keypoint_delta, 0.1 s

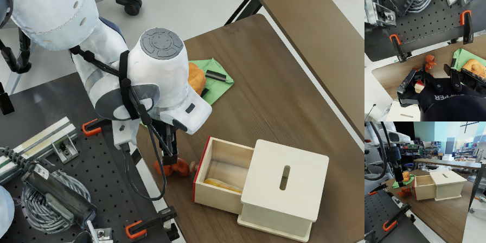R -26 1169 676, 0 100 1, -15 -1 99, 64. Camera 1265, 0 85 53, 100 -1 0

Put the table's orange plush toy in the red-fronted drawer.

R507504504500500504501500495
